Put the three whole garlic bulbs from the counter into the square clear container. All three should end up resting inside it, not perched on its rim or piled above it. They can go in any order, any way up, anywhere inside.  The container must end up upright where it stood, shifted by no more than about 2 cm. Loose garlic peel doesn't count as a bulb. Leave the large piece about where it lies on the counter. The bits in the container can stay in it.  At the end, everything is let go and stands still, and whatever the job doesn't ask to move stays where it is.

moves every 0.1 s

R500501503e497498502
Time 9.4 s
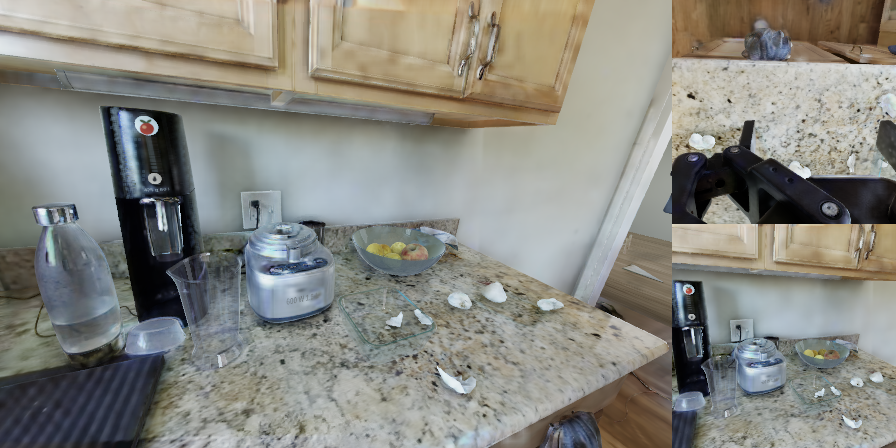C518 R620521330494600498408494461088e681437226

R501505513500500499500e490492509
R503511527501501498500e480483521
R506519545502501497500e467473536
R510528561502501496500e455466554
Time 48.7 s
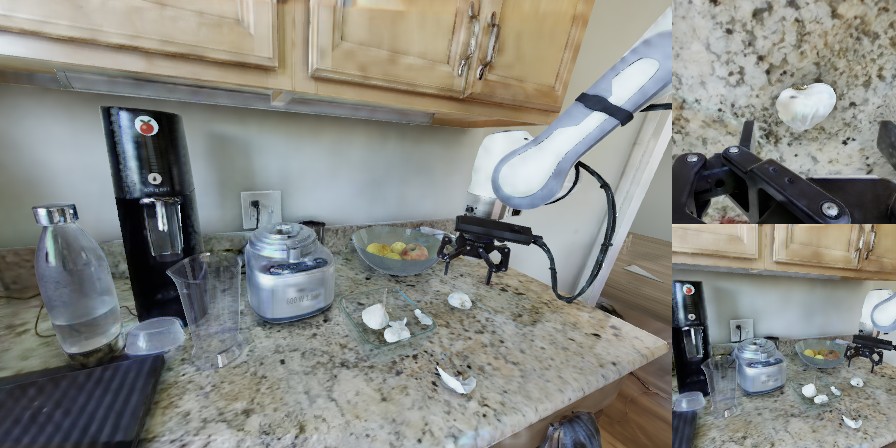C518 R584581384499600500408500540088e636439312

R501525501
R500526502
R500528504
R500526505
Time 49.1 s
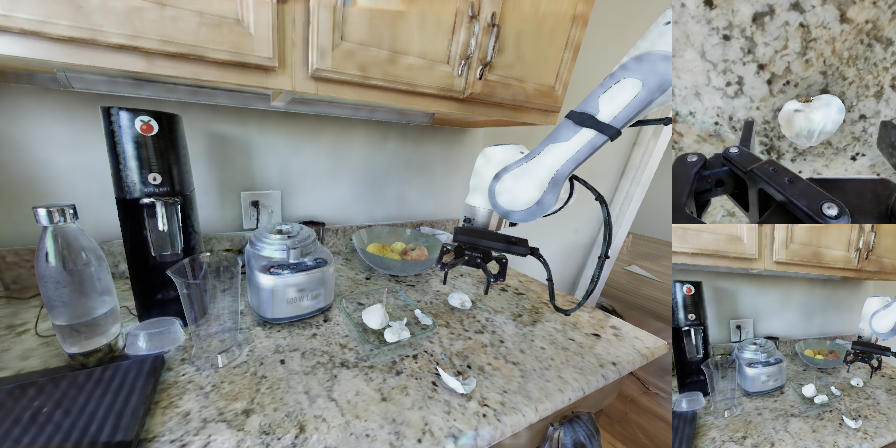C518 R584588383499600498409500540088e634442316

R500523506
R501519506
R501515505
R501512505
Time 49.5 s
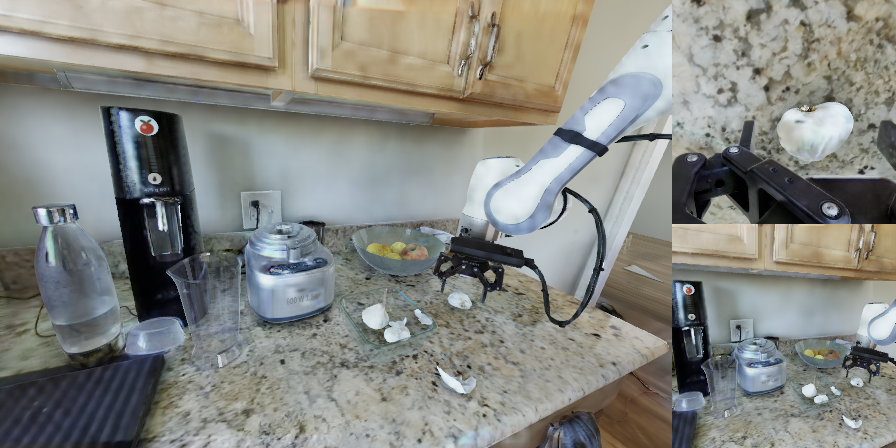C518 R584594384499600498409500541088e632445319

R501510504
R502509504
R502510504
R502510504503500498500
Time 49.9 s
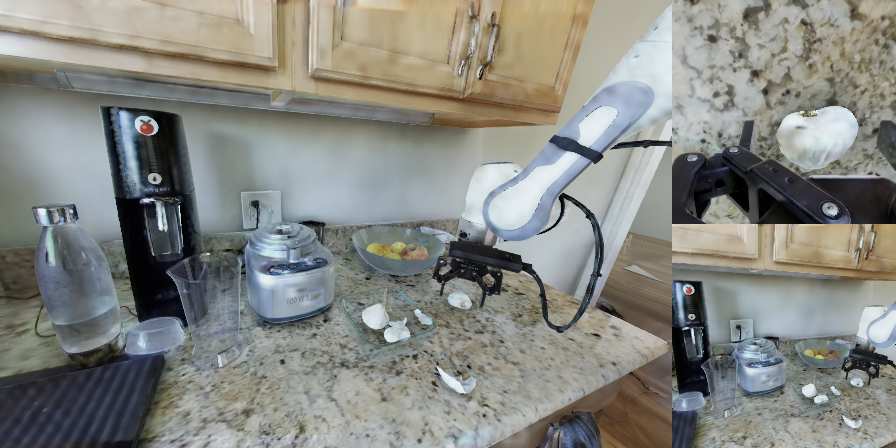C518 R584597384499600498409500541088e632447321

R502508504503500498500
R501505503503499498500
R501502503
R501500503
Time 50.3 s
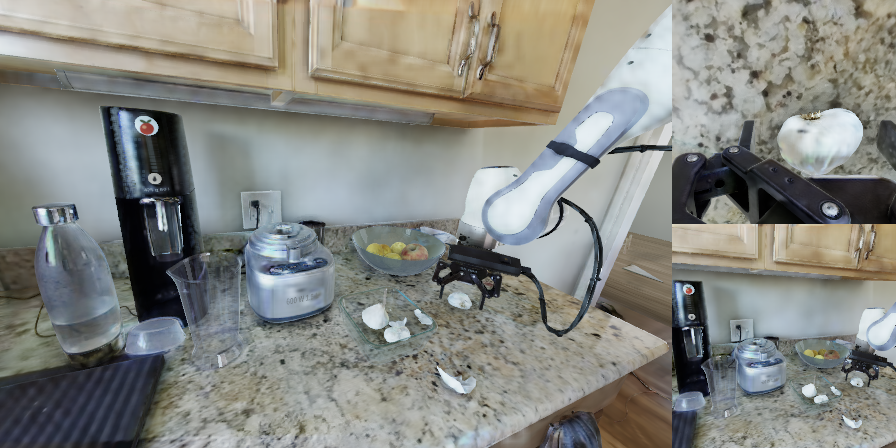C518 R584598384498600498409500541088e631448321

R501500503502499498460
R501500503502499498460
R501500502502500499460
R501500501502500499460
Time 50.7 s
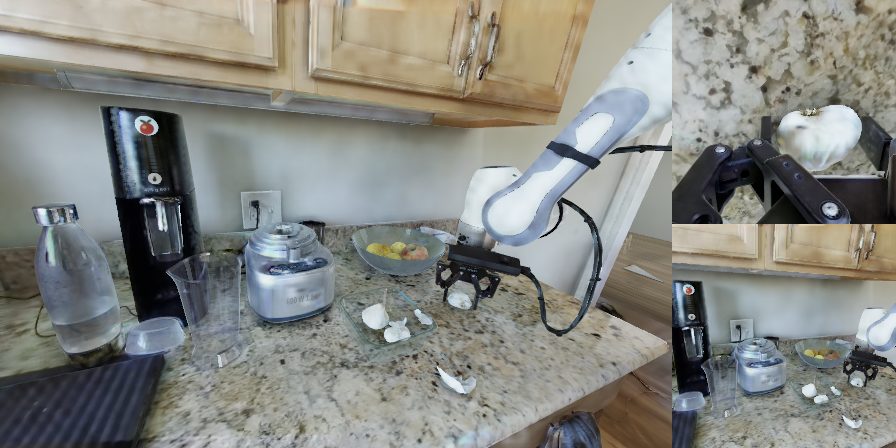C518 R584598385499600499409500540061e630448321

R501500500501501499460
R501500499500501500460
R501500499500500500460
R501500499500500500460
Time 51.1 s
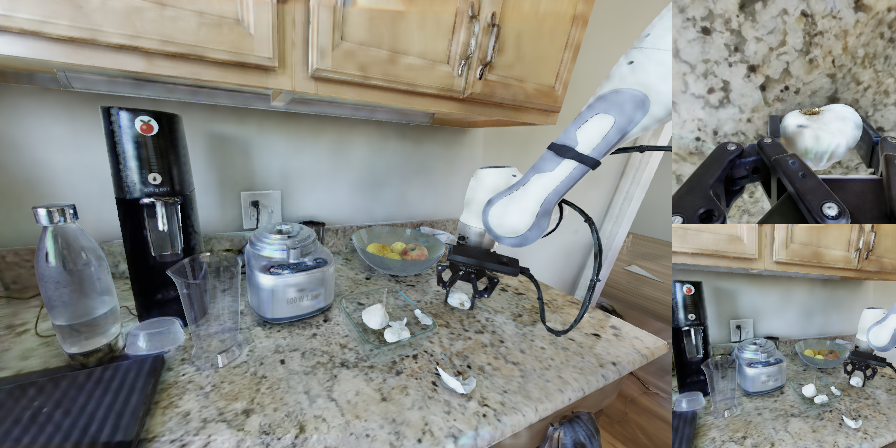C518 R584598385500600500409500541055e630448321

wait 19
R501483499
R501467499
R498444498499502500490
R496425496499503500490
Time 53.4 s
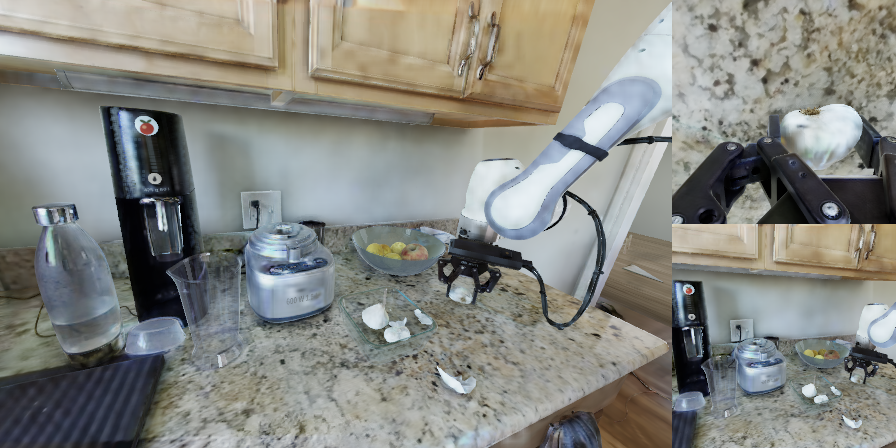C518 R584592386500600501409500541055e631445317

R479423486499506500490
R463429475499509501490
R454451468498510501490
R450471465498509501490
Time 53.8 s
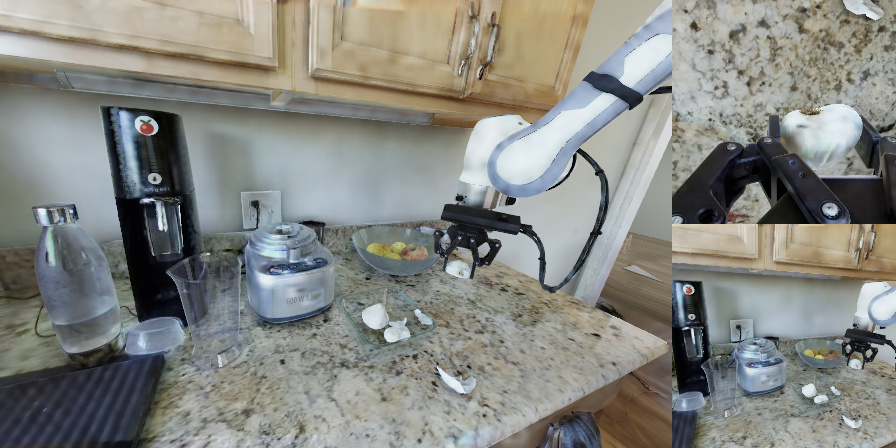C518 R575574381501600502412500548055e634437308

R451485467498508501490
R464492477498506501490
R464493481498506501490
R462493482498507500490
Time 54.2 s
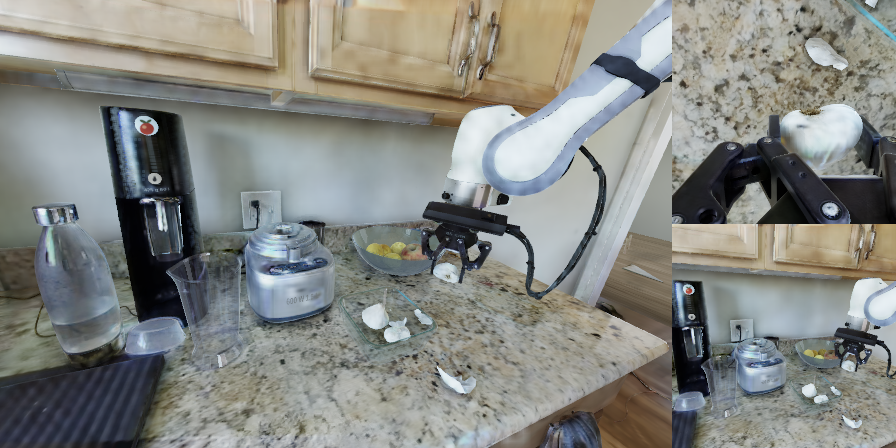C518 R565572373500600502416499554055e631436304

R455492481498508500490
R460493485498506500490
R457495485498505500490
R455496485498506500490
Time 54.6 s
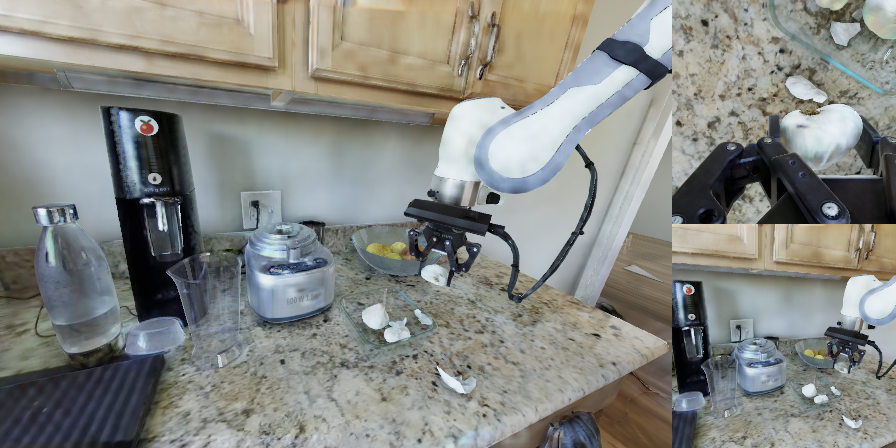C518 R556571367500600501419499559055e629436302

R451497483499506500490
R458498487499505499490
R457498486499505499490
R455498486498506499490
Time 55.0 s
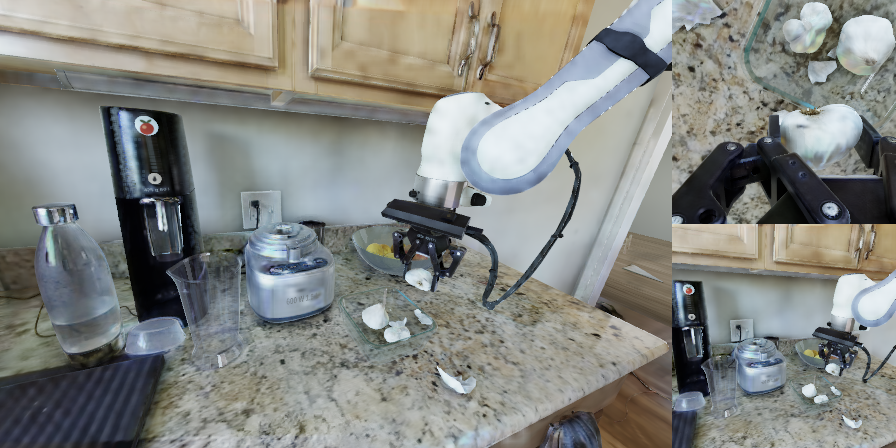C518 R545570361500600501423499564055e624438301

R450497484498507500490
R457497487499505500490
R456501486499505499490
R455505484499506499490
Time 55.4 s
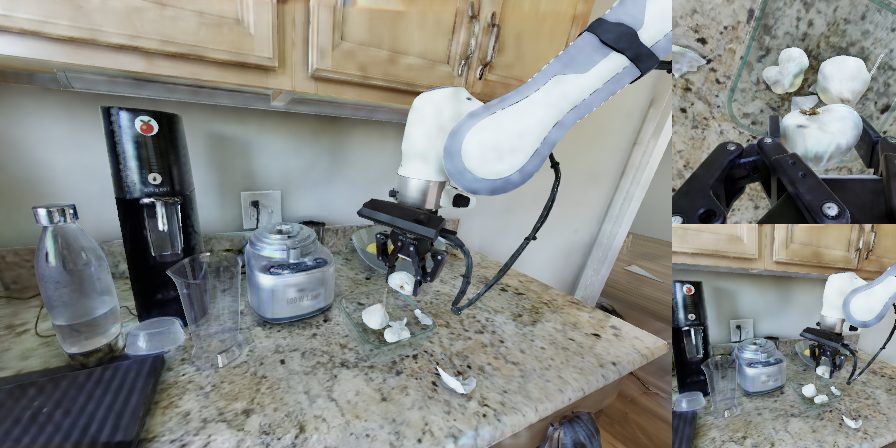C518 R536570356499600501427499568055e620440301

R451508482499507499490
R459507487499505499490
R466519491499504499490
R474530496499503499490
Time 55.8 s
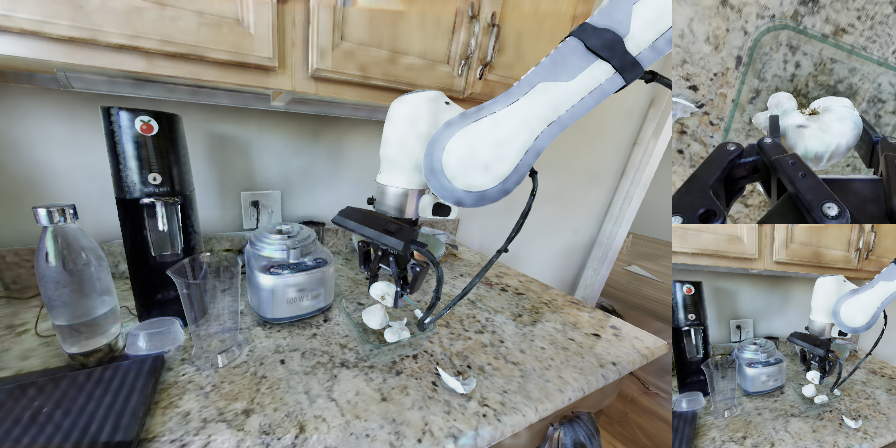C518 R526573350500600501431499573055e614444301

R477539499499503499490
R480542502
R481539504
R484532505
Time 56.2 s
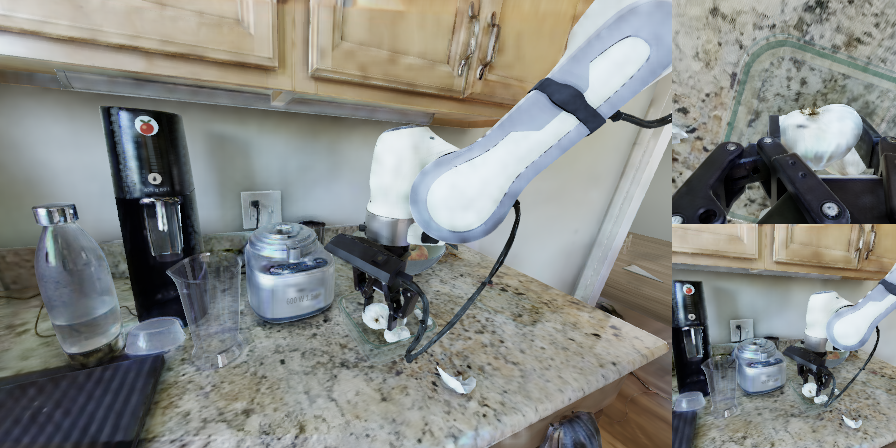C518 R524585349501600499433501574055e609451304

R485525505
R485516505
R485512504
R485510504
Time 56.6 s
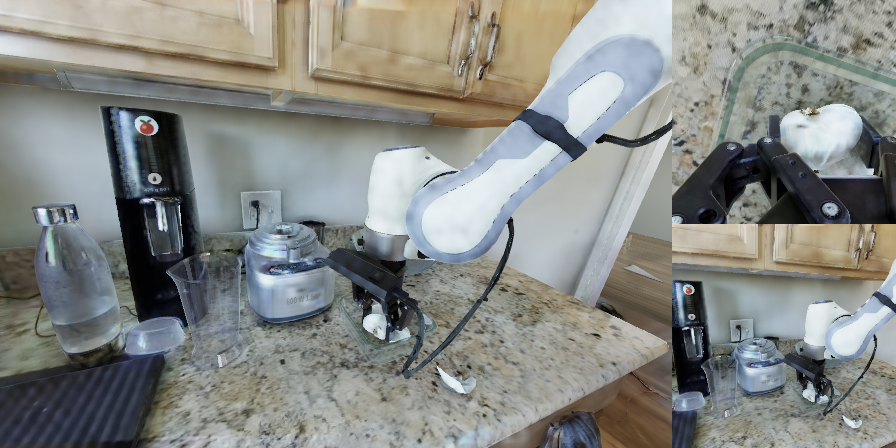C518 R524591349501600499433501574055e607454306

R486510503
R486510503
R487511503
R487511504
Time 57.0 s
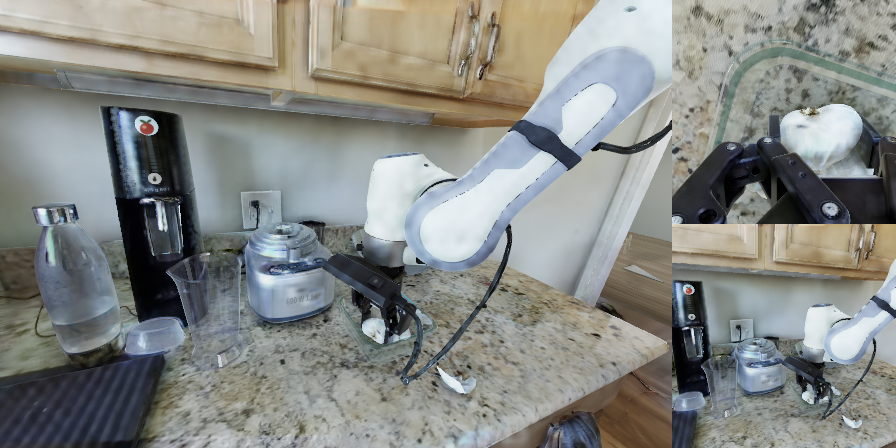C518 R524594349501600499433501574055e606456306

R488510504
R488507504
R488504504
R487502504
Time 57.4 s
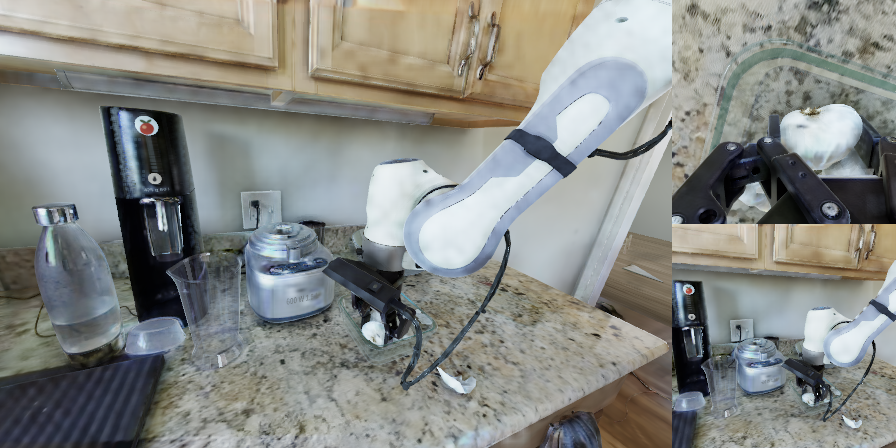C518 R524596349501600499433501574055e605457307

R487501504
R489501503
R492502501
R496502500
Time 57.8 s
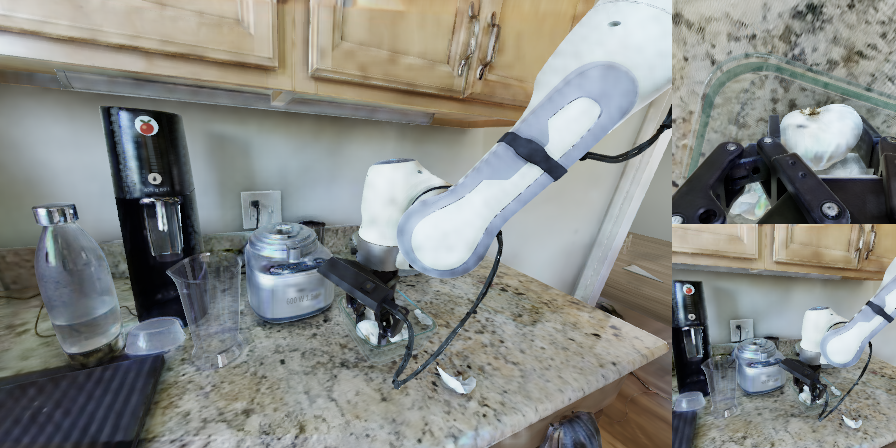C518 R521596350500600500433500574055e604458307

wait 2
R502499499
R502498499
R502498499
R501498499
R501498498
R501498498
R501498498
R501498498
R501498498
R501498498
R501498498
R501498498
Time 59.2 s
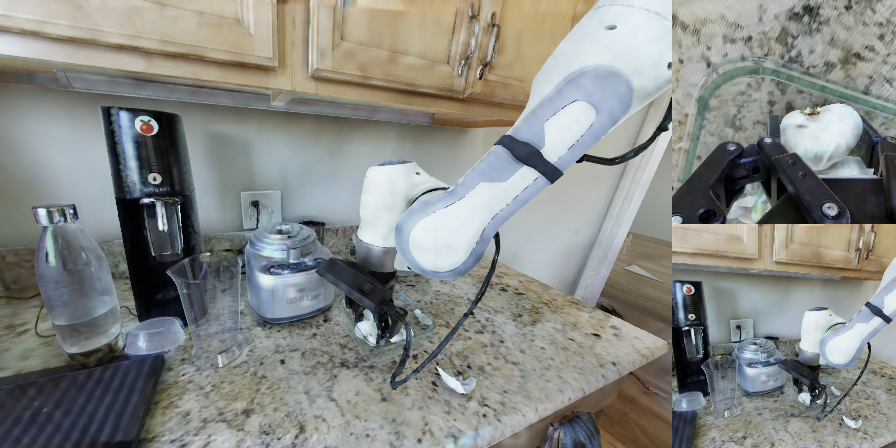C518 R520596351500600501433500574055e603459307

R502498499
R502499499
R502499498
R502500498
R502500498
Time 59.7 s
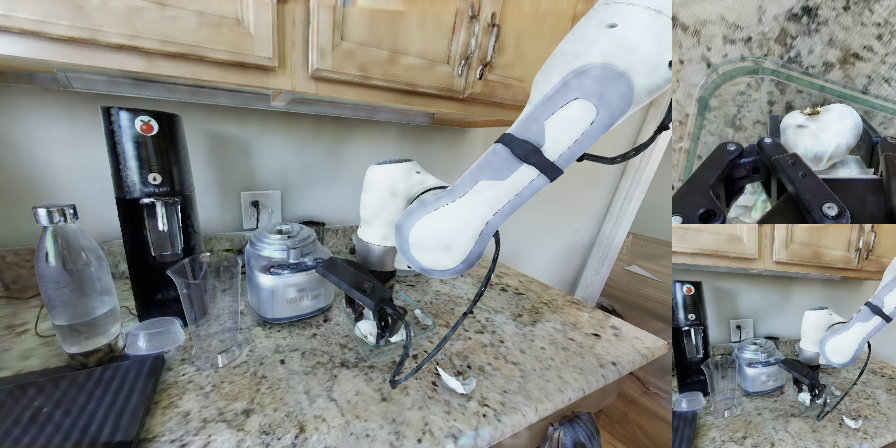C518 R520596351500600500433500574055e604459307

R502500499499500500514
R502499499500500500513
R501499499500500500512
R501499500500499500506
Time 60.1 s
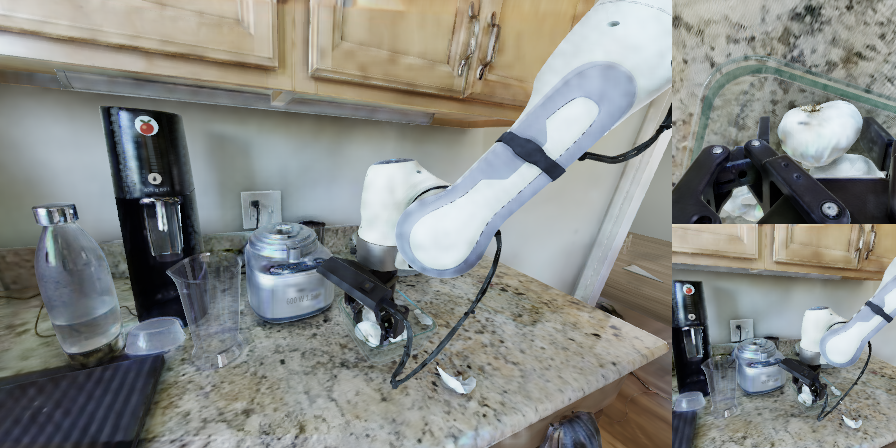C518 R521596350500600500433500575068e604458306

R500488500
R500477500
R500460499
R501446498
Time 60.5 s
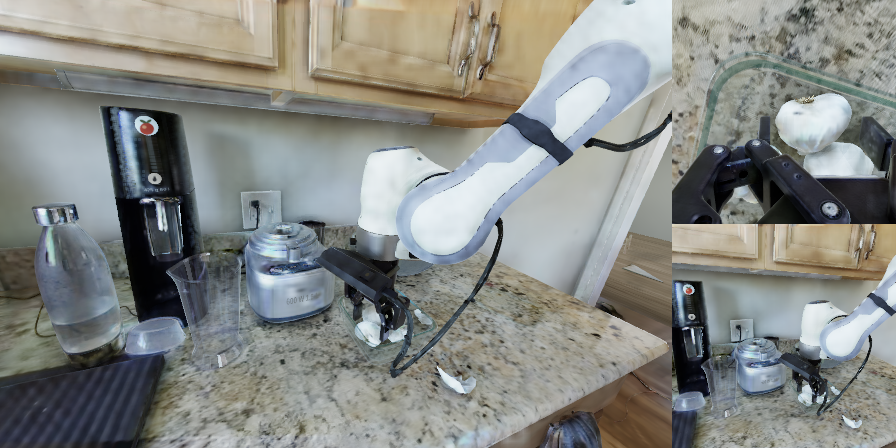C518 R520589350500600500433500575067e606455305

R503441496
R505441494
R506449492499499500521
R507456491499499500521
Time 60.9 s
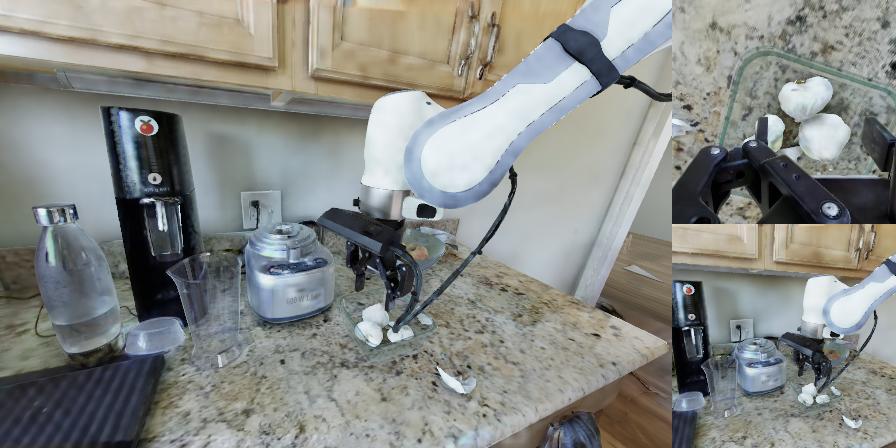C518 R521571349500600500433500575075e612446300

R506474494499499500518
R504488497500499501508
R503498500
R501503501
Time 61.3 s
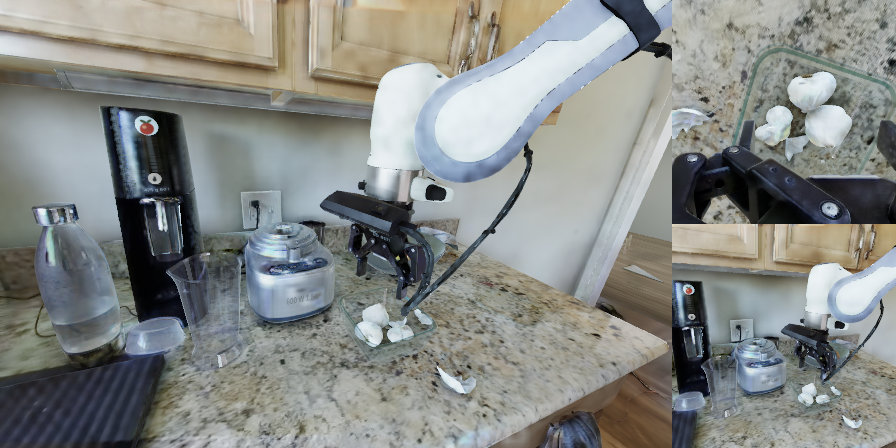C518 R522566347501600500433500575088e615442298

R499504503
R498502504
R497502504
R496502504
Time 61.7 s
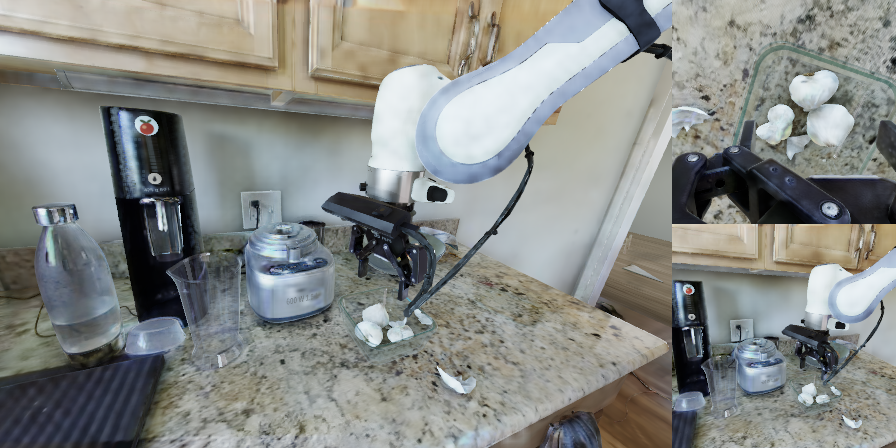C518 R523566347501600500433500574088e615442298

R496502502
R497502501
R498502500
R498502500
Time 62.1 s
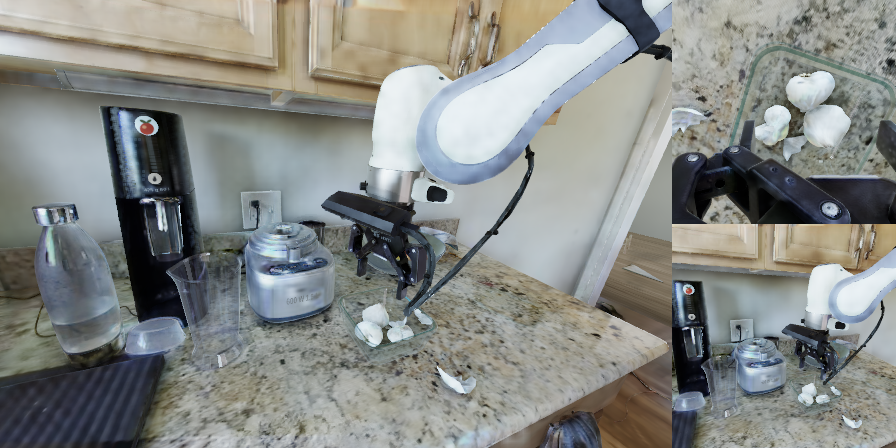C518 R522566347500600500433500574088e615442298

R499502500
R499502501
R499502501
hold
hold
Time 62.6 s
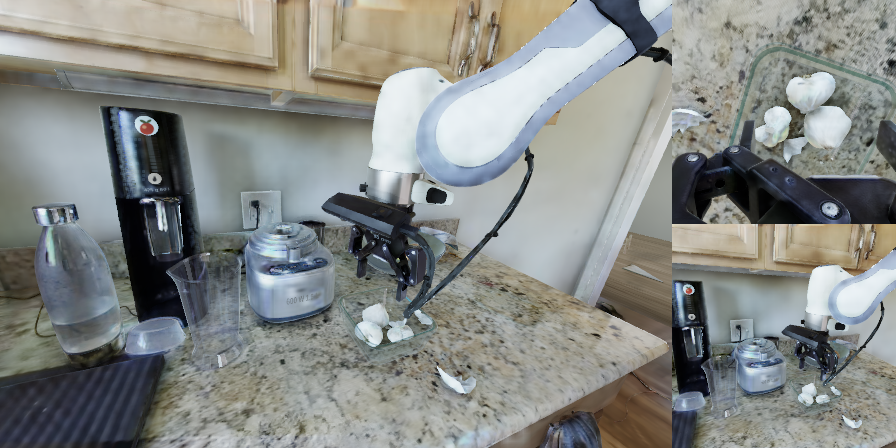C518 R522567347500600500433500574088e615443299

hold
hold
hold
hold
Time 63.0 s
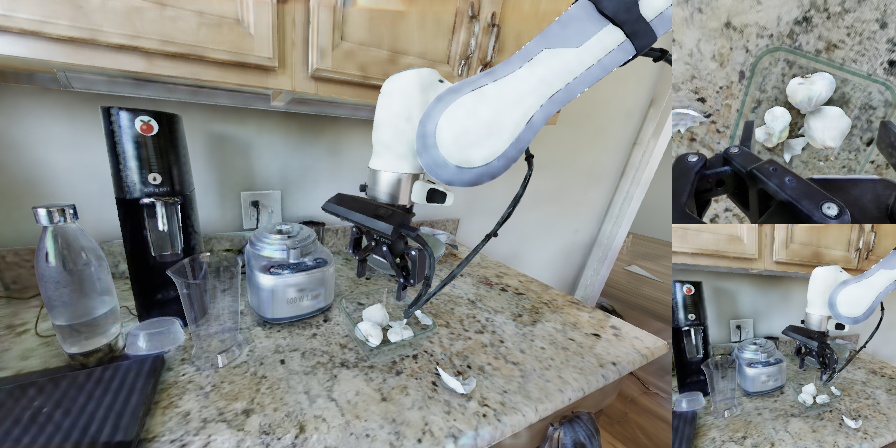C518 R522567347500600500433500574088e615443299

hold
hold
hold
hold
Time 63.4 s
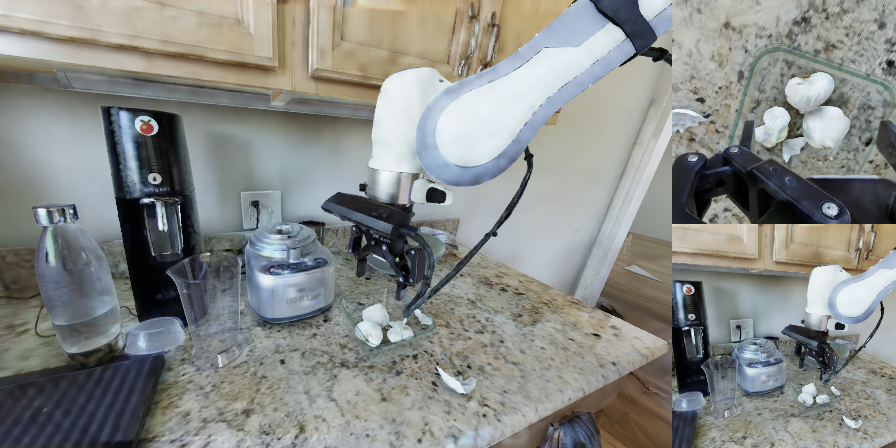C518 R522567348499600500433499574088e615443299

hold
hold
hold
hold
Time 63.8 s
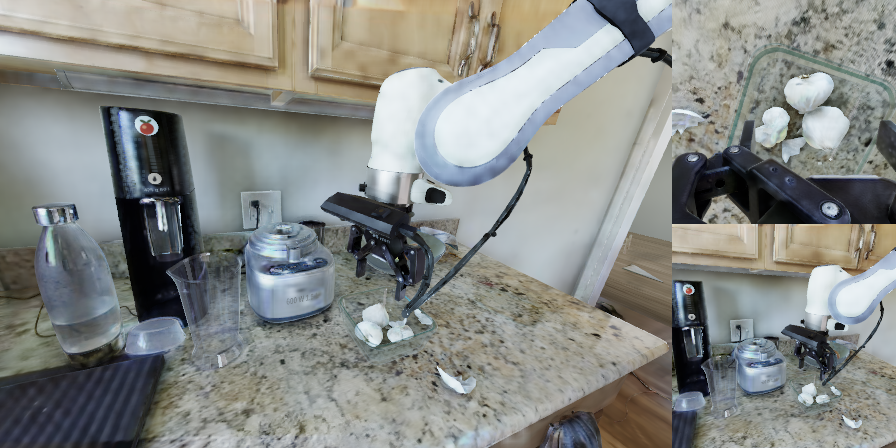C518 R522567348499600500433499574088e615443299

done
